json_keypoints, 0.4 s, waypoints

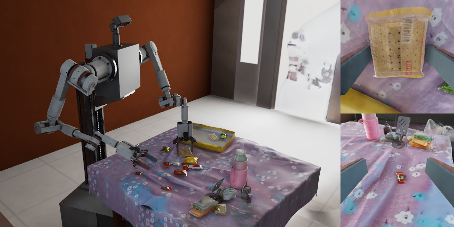R 399 -411 118, 94 -1 -35, 0 -100 3, 78. L 438 -29 10, 1 1 -100, -87 -49 -1, 77. Camera 949 -1676 884, -32 88 -34, 94 34 0
{"right": {"points": [286.5, -409.7, 160.0, 398.5, -361.6, 116.0, 398.9, -459.5, 119.2]}, "left": {"points": [437.0, -30.1, 130.4, 395.7, -52.3, 9.8, 480.2, -5.2, 11.0]}}

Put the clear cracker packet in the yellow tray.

{"right": {"points": [286.6, -411.4, 158.6, 398.6, -363.6, 114.4, 398.8, -461.4, 117.5]}, "left": {"points": [437.0, -30.1, 130.4, 398.1, -50.9, 9.8, 477.8, -6.6, 11.0]}}
